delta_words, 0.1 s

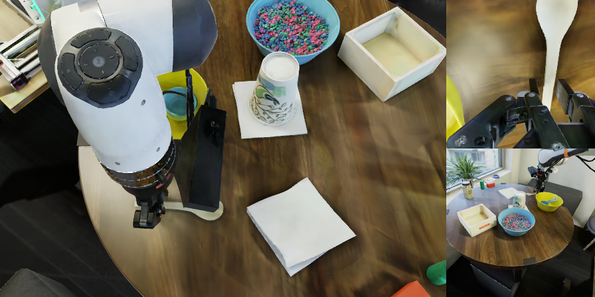R -103 596 210, 0 100 1, -8 1 -100, 27. Camera 615, 0 89 45, 100 0 0

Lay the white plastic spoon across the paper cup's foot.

R right 2 down 6 near 4 tipaway 0 open 1
